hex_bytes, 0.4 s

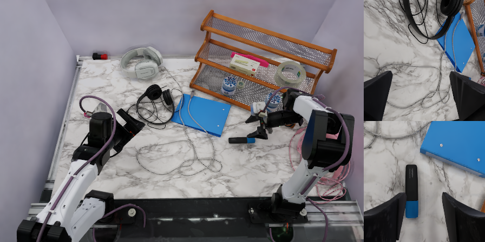R 264 880 472, -85 53 6, -1 -12 99, 54. L -180 822 429, 23 60 77, 68 -66 31, 89. Camera 961, 0 87 50, 100 0 0

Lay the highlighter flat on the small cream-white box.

7737F084F82381E84F6657FA800800800800800000
